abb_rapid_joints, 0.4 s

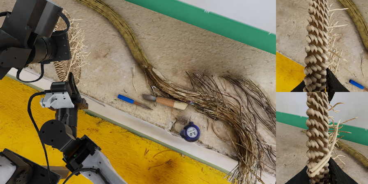R joints 74 147 110 38 47 -3, 302 281 164, 89 45 1, 45 -89 4, 14. L joints -10 83 86 -64 -16 -35, 349 310 239, 50 20 -84, 47 -88 7, 14. Camera 153 2 749, 30 13 -94, 40 -92 0
T_ROB_R: MoveAbsJ [74.1,146.7,109.8,38.0,46.9,-3.1], vmax, fine, tool0;
T_ROB_R: g_MoveTo 14.2;
T_ROB_L: MoveAbsJ [-9.7,83.5,86.4,-64.3,-16.3,-35.0], vmax, fine, tool0;
T_ROB_L: g_MoveTo 14.2;

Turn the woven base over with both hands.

T_ROB_R: MoveAbsJ [74.7,146.6,110.0,35.3,44.9,7.7], vmax, fine, tool0;
T_ROB_R: g_MoveTo 0.0;
T_ROB_L: MoveAbsJ [-15.1,91.4,94.2,-74.5,-26.7,-38.8], vmax, fine, tool0;
T_ROB_L: g_MoveTo 0.0;
